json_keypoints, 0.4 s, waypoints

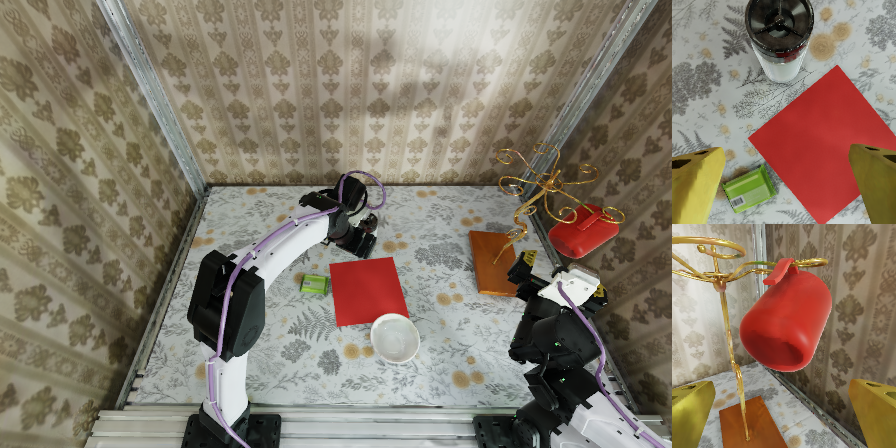R 252 -348 280, 81 -57 10, -57 -82 0, 92. L 408 54 148, 36 -24 -90, -51 -86 2, 85. Camera -70 77 811, 63 2 -78, 1 -100 -1
{"right": {"points": [153.9, -279.6, 267.5, 283.7, -302.3, 279.7, 219.6, -393.9, 279.6]}, "left": {"points": [364.2, 82.6, 255.7, 381.3, 8.8, 148.9, 434.5, 98.9, 146.5]}}

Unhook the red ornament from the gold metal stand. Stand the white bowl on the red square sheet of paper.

{"right": {"points": [154.1, -279.5, 267.5, 284.3, -301.7, 279.7, 219.4, -394.3, 279.6]}, "left": {"points": [276.3, 80.9, 255.8, 263.8, 12.7, 150.3, 311.4, 72.9, 134.8]}}
